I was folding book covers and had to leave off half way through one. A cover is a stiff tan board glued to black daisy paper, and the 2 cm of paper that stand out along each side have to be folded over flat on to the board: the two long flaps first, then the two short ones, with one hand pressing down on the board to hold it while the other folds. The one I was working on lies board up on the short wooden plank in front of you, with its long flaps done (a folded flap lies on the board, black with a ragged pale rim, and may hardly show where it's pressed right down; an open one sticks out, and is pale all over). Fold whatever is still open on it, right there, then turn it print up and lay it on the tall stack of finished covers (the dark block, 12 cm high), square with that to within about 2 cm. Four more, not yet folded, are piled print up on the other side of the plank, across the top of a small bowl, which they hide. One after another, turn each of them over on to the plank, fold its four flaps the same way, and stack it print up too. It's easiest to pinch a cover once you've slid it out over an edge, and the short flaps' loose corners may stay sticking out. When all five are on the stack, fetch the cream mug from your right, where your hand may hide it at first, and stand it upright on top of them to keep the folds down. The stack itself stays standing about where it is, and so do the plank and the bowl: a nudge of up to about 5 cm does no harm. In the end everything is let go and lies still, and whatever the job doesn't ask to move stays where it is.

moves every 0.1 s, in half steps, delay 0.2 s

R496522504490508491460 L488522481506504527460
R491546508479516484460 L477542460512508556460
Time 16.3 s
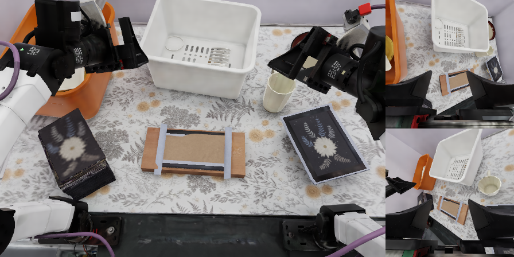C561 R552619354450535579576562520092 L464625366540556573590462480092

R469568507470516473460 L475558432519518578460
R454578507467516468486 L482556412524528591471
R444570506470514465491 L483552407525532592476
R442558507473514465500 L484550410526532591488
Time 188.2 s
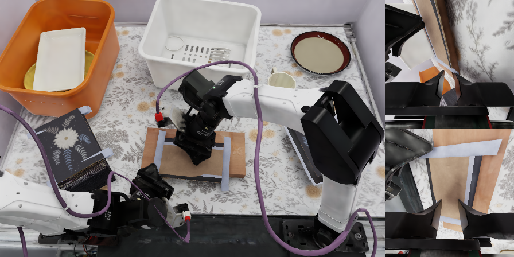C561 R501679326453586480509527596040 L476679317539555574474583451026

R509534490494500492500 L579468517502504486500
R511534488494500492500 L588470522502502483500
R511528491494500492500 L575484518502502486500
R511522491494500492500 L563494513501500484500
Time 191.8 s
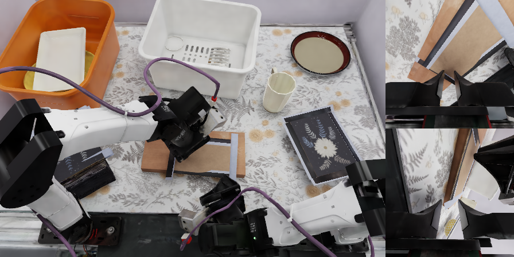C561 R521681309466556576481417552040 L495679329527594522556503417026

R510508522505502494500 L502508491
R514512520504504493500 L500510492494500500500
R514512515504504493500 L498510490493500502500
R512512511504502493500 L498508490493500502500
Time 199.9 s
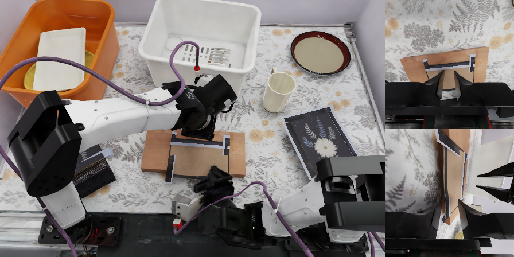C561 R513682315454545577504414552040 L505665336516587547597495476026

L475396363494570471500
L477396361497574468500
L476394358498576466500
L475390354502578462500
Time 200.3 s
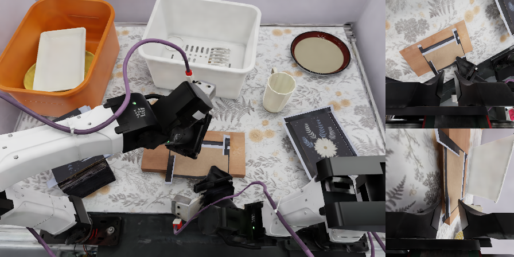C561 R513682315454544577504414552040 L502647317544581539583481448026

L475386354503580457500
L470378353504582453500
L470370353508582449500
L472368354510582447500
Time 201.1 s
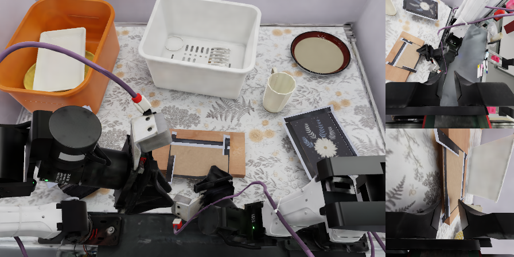C561 R513682315454544577504414552040 L492613277589546497516463408026

L480402423506548460500
L487420451504532469500
L491438468504522474500
L495448479505516480500
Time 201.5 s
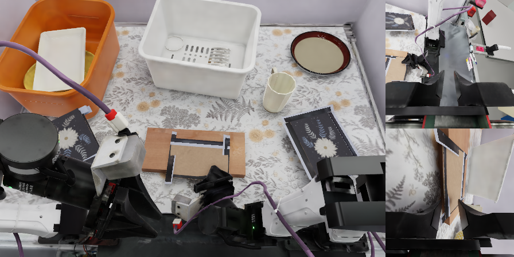C561 R513682315454544577504414551040 L490604267591535478491464407026

L496452483503514481500
L496454486503512481500
L496454486503512481500
L497458489503510484500
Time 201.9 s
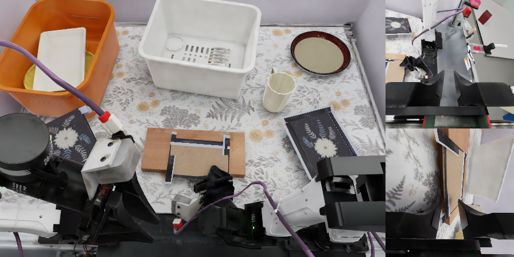C561 R513682315454544577504414551040 L489603265591533476488464407026

L498472493502506489500
L498486496503504494500
hold
L500506503
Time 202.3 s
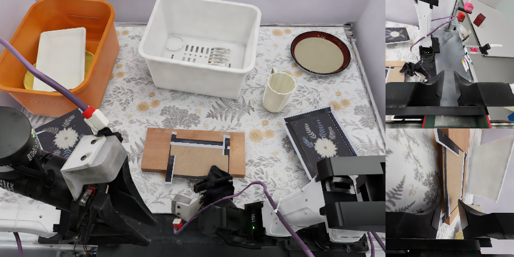C561 R513682315454544577504414551040 L489597264592526472481467408026

L500506503
L500506503
L500506503
L500506503
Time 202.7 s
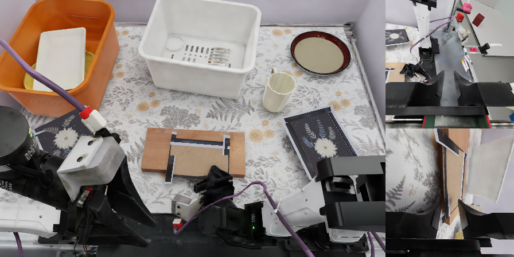C561 R513682315454544577504414551040 L489597263592526471480468407026

L500506503
L501506501
L500506500
L500506500
R497494500501500499494 L500506500
R497488500500500497494 L500506503
R494482500500500500487 L500506503
R492478500500500500487 L500504503
R490482499500500497487 L500504500
R492486500500500494487 L500506500
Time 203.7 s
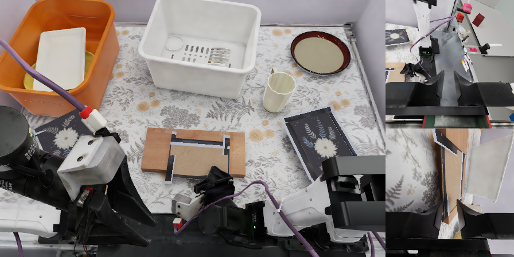C561 R513680315454544577505414551025 L489597263592526471480468407026

R497486500500500492488 L500504500
R504486501499498489490 L501504501
R512470505501498484492
R516456506500498482494
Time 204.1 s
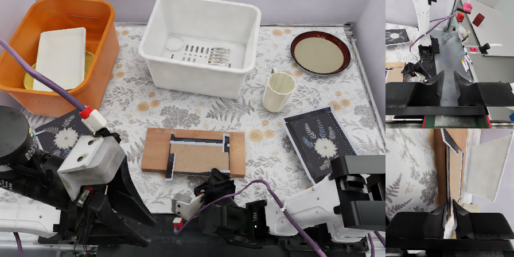C561 R514679315455545577502414551010 L489597264592526471480467407026

R501422511500500494494
R487398515497502506495
R485426511
R489462503
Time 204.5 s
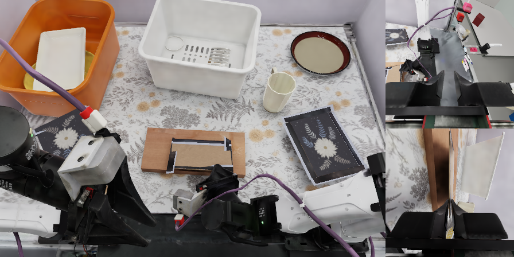C561 R514667316455543578505413550003 L489597264592527471481467407026

R494500497497496492500
R497512497497496489500
R491508498495496493504
R491508498495496493500
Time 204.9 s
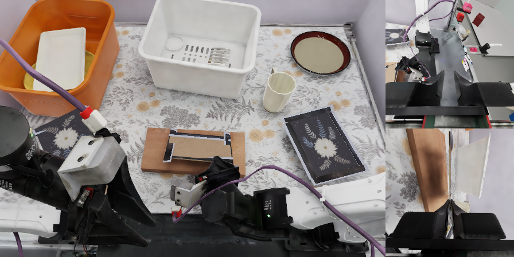C561 R514662317455542579507414550003 L489597264592527471481467407026

R490506499497496495500
R490500499
R492496500
R494494500
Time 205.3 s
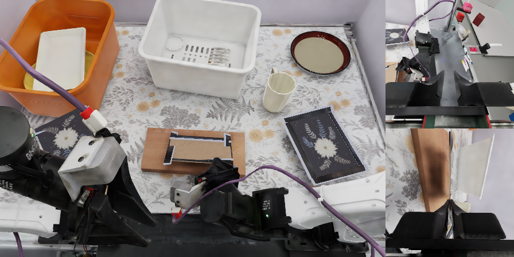C561 R513663316455545577503414551003 L489597264592527471481467407026

R496496502
hold
hold
hold
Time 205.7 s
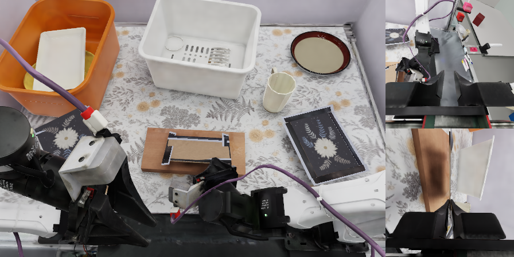C561 R513663317455545577503414552003 L489597264592527471481467408026

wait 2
R483484492478504513500
R462468485457506524500
R437440481436510539500
R425430476422510551500
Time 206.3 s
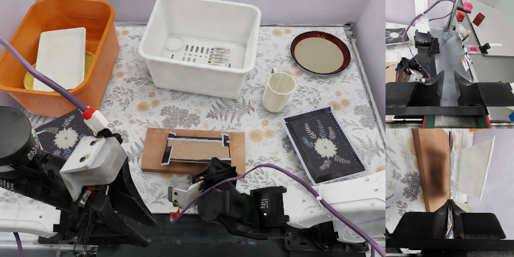C561 R510661317454547575506417556003 L489597264592527471481467408026

R423434472408512555500
R423446466400512555500
R423452463393512554500
R421456462391512553500
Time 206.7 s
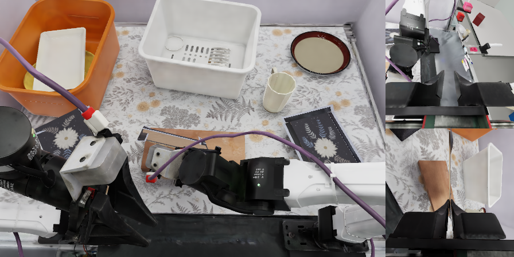C561 R496644317443555561532447579003 L489597264592527471481467408026

R420448461388510550500
R416434462387512552500
R403426467387510552500
R396426469384510552500
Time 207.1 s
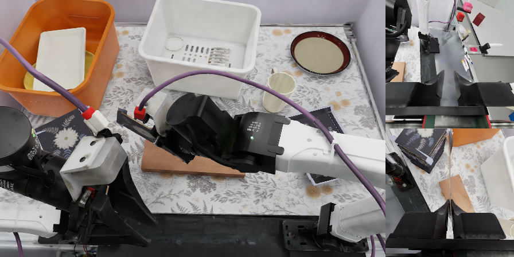C561 R483634318431561539548499588003 L489597264592527471481467408026

R381442480385508548500
R369456488385506545500
R360478498390504539500
R357492504396504536500
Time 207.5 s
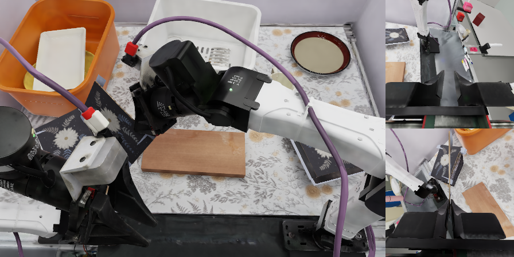C561 R466625321419556517549551571003 L489597264592527471481467408026

R360500512411504533500
R365500519425504533500
R400510504455502527500
R430522491480500520500
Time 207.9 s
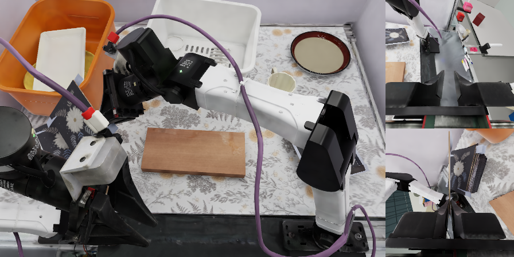C561 R445631326413550499546581537003 L489597264592527471481467408026

R468514479495496514500
R484508475501492514500
R493520475499492507500
R497530470496492502500
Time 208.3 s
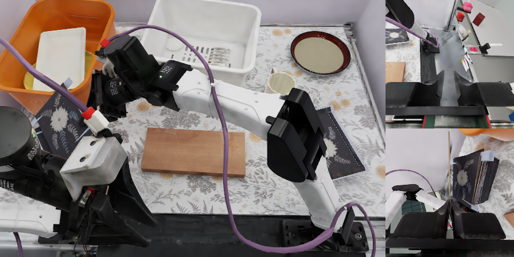C561 R438635329411545498542586530003 L489597264592527471481467408026

R497518470497492503500
R496508472497492503500
R496504472497492503500
R496500472499492504500
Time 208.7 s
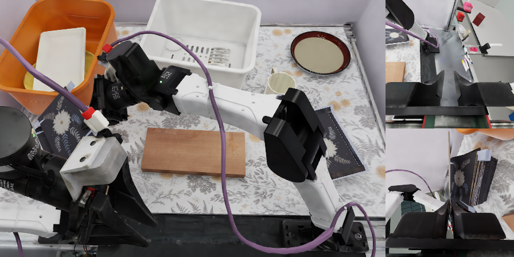C561 R438639329411546498543585529003 L489597264592527471481467408026

R496500472499492504500
R496500472499492504500
R497498473497492503500
R498494482497494503500
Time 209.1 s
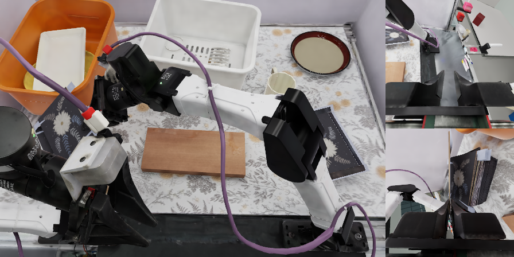C561 R438640328411545497543585530003 L489597264592527471481467408026

R500488492
R501490499
R503492503
R503494503
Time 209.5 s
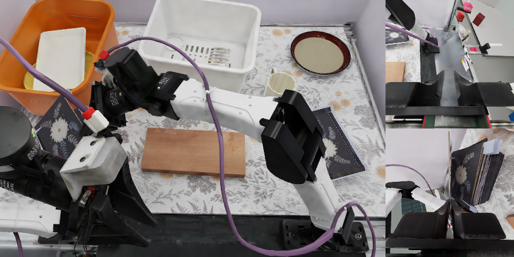C561 R437640325411544494541586530003 L489597264592527471481467408026

R503494503
R503494503
R503494503
R503494503
R501494501
R503494500
R501496499
R501496499
R503494500
R501508501508502491530 L500500500500500500510
R501524501516502479530 L500500500500500500510
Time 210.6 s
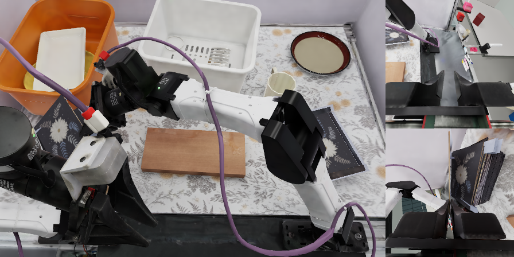C561 R437640325411544494541586530003 L489597264592527471481467408026

R502540504520502475524 L499500499500500500507
R499546507524502476500
R493556505520500478500
R492566503516500479500
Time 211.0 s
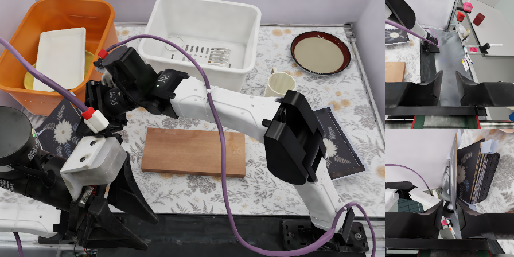C561 R438639325413549497545582535032 L489597264592527472481467407035

R501542511511498488500
R511526518507496495500
R527526530504496496500
R540528533503494494500
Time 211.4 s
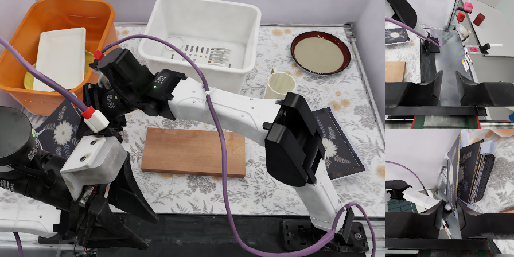C561 R438641324415552499547579539032 L489597264592527472481467407035

R561526546504496493500
R572512551504498493500
R594508541509498490500 L532510524484482499500
R611512529515496486500 L566522549472462499500
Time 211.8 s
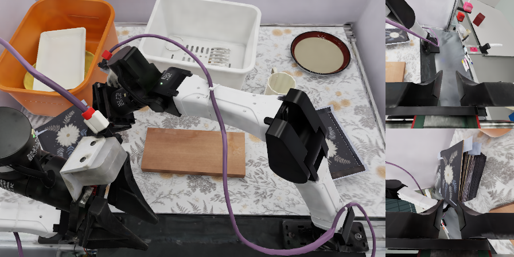C561 R445645330416554499550577539032 L489597264592527472481467407035

R640528518519496479500 L599544575459446501500
R661536512520496475500 L619548592453438498500
R677540516522498472500 L629554602450436496500
R687542519522500469500 L633560606449436492500
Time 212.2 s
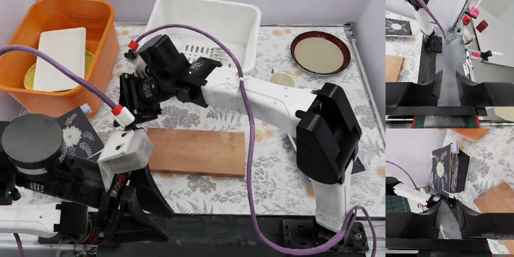C561 R464644333419558503554572544032 L499607271594529485501453412035

R688542521524502470500 L631562606448436489500
R689544519524502470500 L626558608450436484500
R689548516524504470500 L622554609451438480500
R688548515524504473500 L617552610453436477500
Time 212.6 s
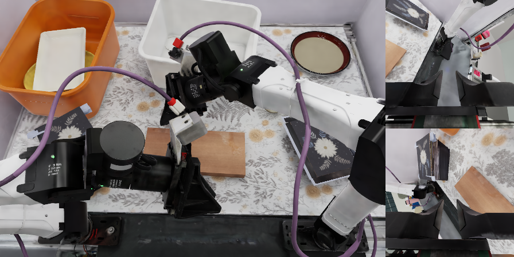C561 R492644336424564513561562550032 L518625285593536506530434431035

R685550509524504476500 L611554607453438474500
R682550504524504476500 L607550606456438471500
R678548498523504477500 L608544607457440467500
R672544493524504479500 L608536610458440463500
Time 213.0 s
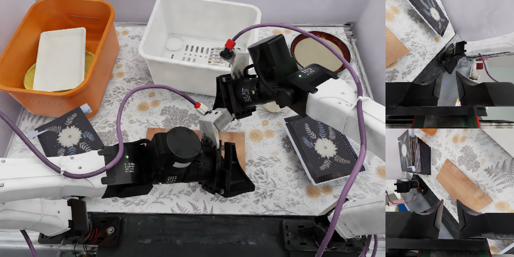C561 R521646338431566529569549553032 L534642298588541524547421460035

R668540492524506479500 L607538609461440460500
R661538491524508479500 L608530610464440457500
R653534494524510479500 L608530610468442455500
R647536497524510479500 L605536607472446456500
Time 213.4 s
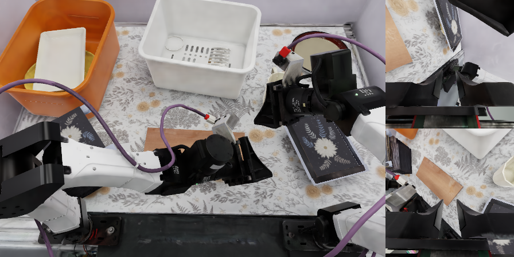C561 R549648340441564549578533552032 L547662310581544538551414491035

R646536505526512477500 L596546588483460468500
R645536512528512474500 L589556566490476481500
R644544510524514476500 L579528547498488487500
R645552512524514476500 L574502531502496491500
